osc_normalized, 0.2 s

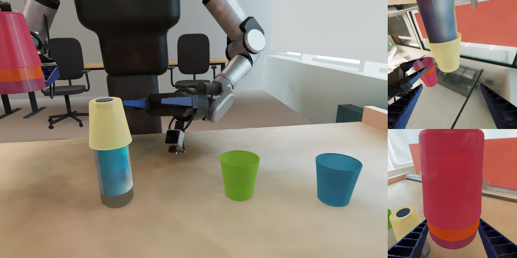R 472 -145 246, 88 45 -14, 46 -89 0, 77. L 392 53 185, 81 -56 19, 55 83 12, 102. Camera 965 109 311, -95 8 -31, 10 99 -3

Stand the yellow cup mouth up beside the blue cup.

[-0.001, 0.000, -0.005, 0.000, 0.000, 0.000, 0.04, 0.001, -0.022, 0.006, -0.085, 0.046, -0.039, -1.00]
